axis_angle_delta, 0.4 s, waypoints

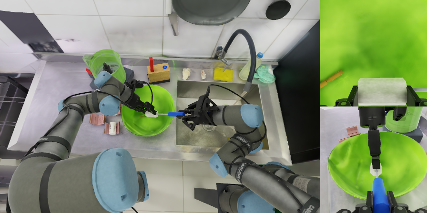R 351 -21 464, 23 73 -65, 95 -31 -1, 22. L 398 125 348, -13 -63 -77, -24 -73 64, 65. Camera 62 56 1223, 39 2 -92, 6 -100 0

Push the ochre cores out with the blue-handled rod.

right position: -2.2 -7.0 6.5; rotation: -0.10 0.71 0.70 0.1; gripper: 0.0
left position: 0.0 -0.8 2.9; rotation: -0.19 -0.78 -0.60 4.4; gripper: 2.5
